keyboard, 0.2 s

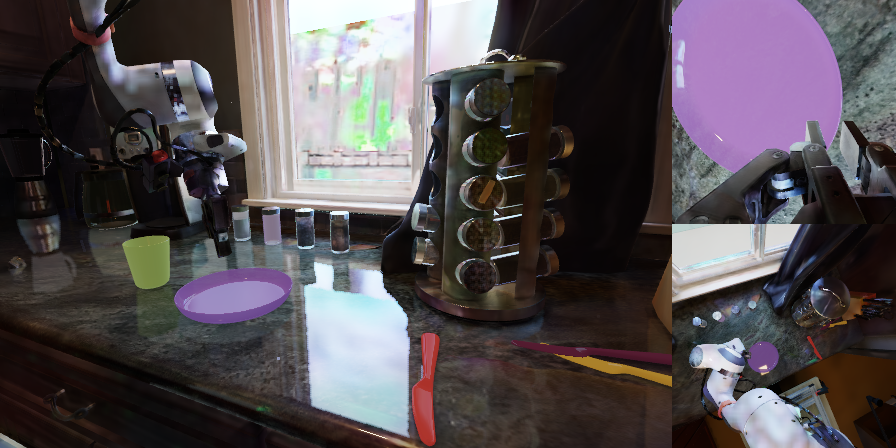R -215 189 628, 26 90 -34, -46 42 78, 16. Camera 252, -1 23 97, 100 3 0

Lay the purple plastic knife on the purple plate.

> d17 r1 s13 i1 e2 l1 x1
